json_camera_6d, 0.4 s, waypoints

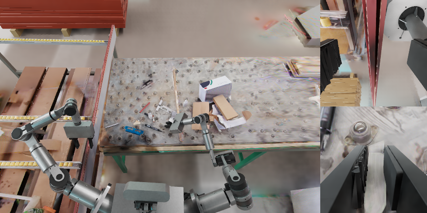R 54 136 1353, -61 19 77, 39 -77 50, 17. L -447 232 1087, 0 85 53, 100 -1 2, 71. Camera 1238, 2 -53 -85
{"right": {"position": [0.054, 0.136, 1.353], "rotation": [-0.689, -0.608, -0.396, 0.395, -0.772, 0.499], "gripper": 0.017}, "left": {"position": [-0.447, 0.232, 1.087], "rotation": [-0.020, -0.534, 0.845, 1.000, -0.014, 0.016], "gripper": 0.071}}

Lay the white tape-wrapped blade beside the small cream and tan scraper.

{"right": {"position": [0.071, 0.121, 1.316], "rotation": [-0.686, -0.609, -0.398, 0.397, -0.772, 0.497], "gripper": 0.011}, "left": {"position": [-0.447, 0.232, 1.087], "rotation": [-0.019, -0.534, 0.845, 1.000, -0.013, 0.014], "gripper": 0.072}}
